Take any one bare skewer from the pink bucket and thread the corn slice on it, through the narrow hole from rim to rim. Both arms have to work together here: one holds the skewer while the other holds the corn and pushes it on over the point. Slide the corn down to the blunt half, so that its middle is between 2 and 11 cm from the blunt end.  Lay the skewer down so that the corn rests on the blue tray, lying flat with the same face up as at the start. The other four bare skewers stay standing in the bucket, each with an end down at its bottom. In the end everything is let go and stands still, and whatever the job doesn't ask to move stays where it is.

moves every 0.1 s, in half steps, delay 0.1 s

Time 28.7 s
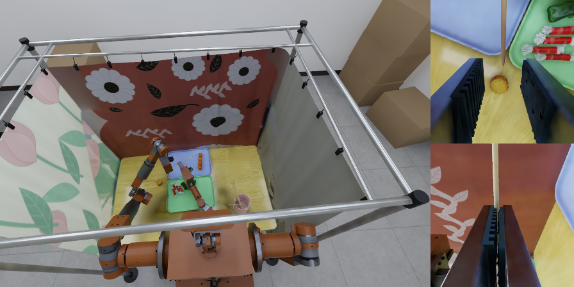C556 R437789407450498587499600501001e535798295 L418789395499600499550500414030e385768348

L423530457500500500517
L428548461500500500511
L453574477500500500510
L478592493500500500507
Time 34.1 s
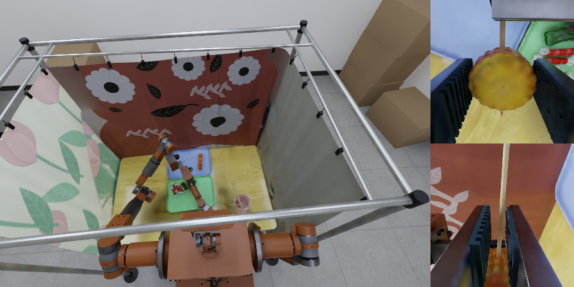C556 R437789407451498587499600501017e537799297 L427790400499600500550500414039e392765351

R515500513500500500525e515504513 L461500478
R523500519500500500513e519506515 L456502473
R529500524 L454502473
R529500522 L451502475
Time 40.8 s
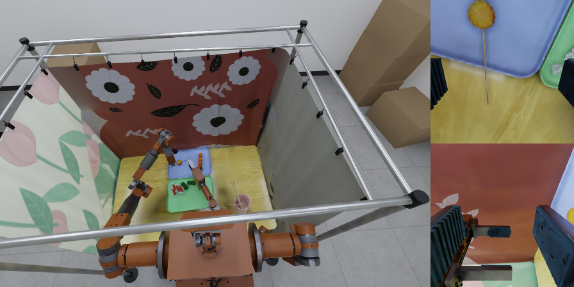C556 R453789407450495587496600504050e550805294 L423792413499600500540500408079e389757356

hold
hold
hold
hold
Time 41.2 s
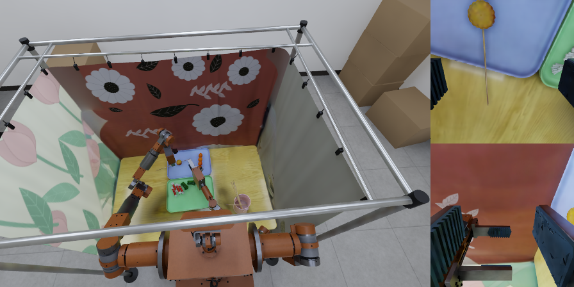C556 R453789407450495587496600504050e550805294 L423792413499600500540500408079e389756356

hold
hold
hold
hold
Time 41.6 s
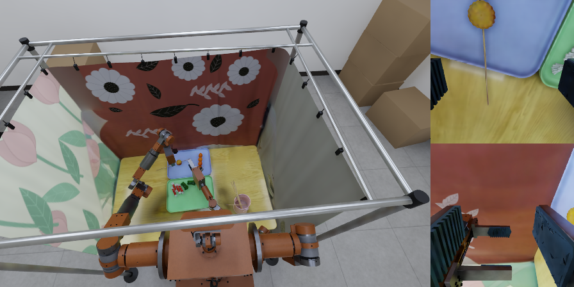C556 R453789407450495587496600504050e550805294 L423791413499600500540500408079e389756356

hold
hold
hold
hold
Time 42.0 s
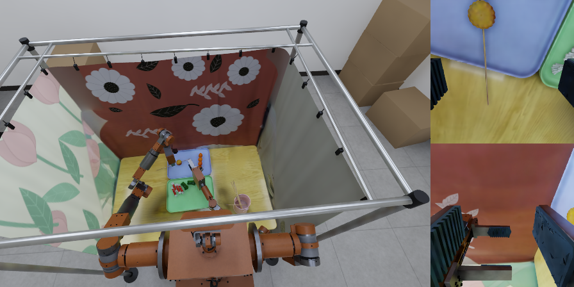C556 R453789407450495587496600504050e550805294 L423791413499600500540500408079e389756356

done
